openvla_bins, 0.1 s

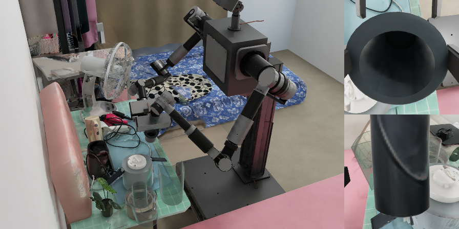R -112 67 1849, 19 79 -58, -98 14 -13, 82. L -95 71 1762, -11 31 94, 98 -14 16, 62. Camera 1353, 0 -83 -56

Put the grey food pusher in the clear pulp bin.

125 122 139 144 138 136 255 139 134 117 107 131 124 154
